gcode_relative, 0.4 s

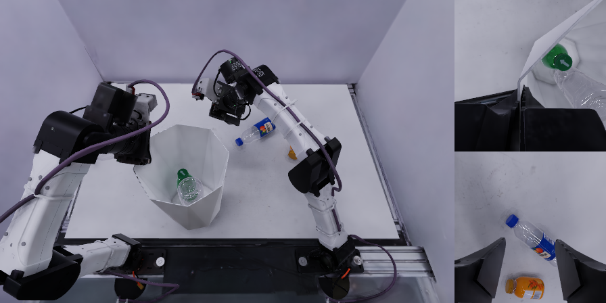R 431 0 203, 36 39 -85, 93 -20 30, 63. L 206 211 302, 49 -16 -86, -19 -98 8, 3. Camera -110 10 854, 51 0 -86, 0 -100 0

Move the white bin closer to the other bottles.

T1 G91 G1 X3.3 Y-15.3 Z-35.7 A-10.6 B2.4 C11.4 S63.0
T2 G91 G1 X-2.2 Y-18.1 Z-7.1 A0.1 B0.1 C-3.5 S0.0
